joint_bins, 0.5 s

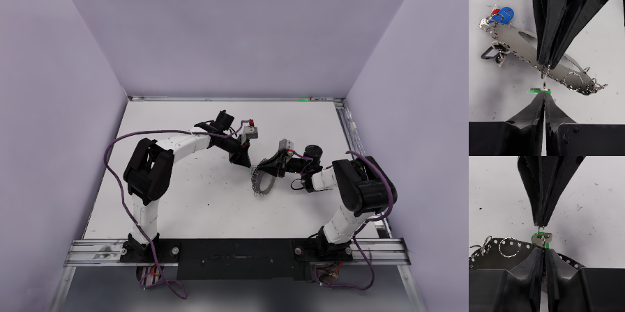R joints 8 101 27 62 -70 -7, 296 -100 102, 20 98 -7, 98 -20 -7, 2. L joints -33 118 86 -27 56 26, 305 -51 109, -21 -85 -49, -92 0 40, 3. Camera -110 11 854, 52 -1 -86, -1 -100 0

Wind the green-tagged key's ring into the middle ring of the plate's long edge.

128 128 128 128 128 128 0 128 128 127 128 128 128 0
